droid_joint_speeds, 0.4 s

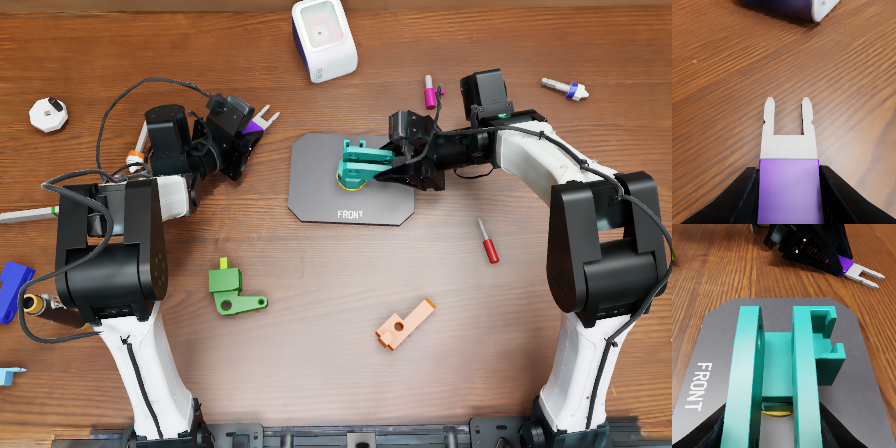R joints 8 125 82 -29 -59 -69, 417 -40 69, 5 87 -50, 100 -6 -1, 37. L joints 4 128 64 25 36 25, 511 180 13, 67 -54 -51, -63 -78 0, 29. Camera 49 44 896, 31 -1 -95, -2 -100 0

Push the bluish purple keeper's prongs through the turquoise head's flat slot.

[0.00, 0.00, 0.00, 0.00, 0.00, 0.00, 1.00, -0.01, -0.10, 0.31, -0.81, 0.16, 0.49, 1.00]
